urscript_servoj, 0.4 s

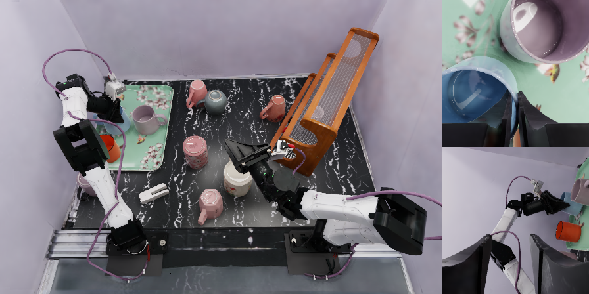R joints 64 67 24 55 35 78, 223 -6 278, 87 46 17, 20 -1 -98, 45. L joints 24 132 120 -70 39 63, 457 422 93, 37 -53 -76, -70 -70 15, 7. Camera -179 20 953, 50 1 -86, 0 -100 -1
servoj([1.1186, 1.1627, 0.4191, 0.9531, 0.6139, 1.3629]) # right
rq_move(126) # right
servoj([0.4255, 2.3004, 2.0957, -1.2192, 0.6823, 1.1076]) # left
rq_move(236) # left

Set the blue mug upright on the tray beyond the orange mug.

servoj([0.4299, 2.2941, 2.0167, -1.1275, 0.7019, 1.1101]) # left
rq_move(255) # left
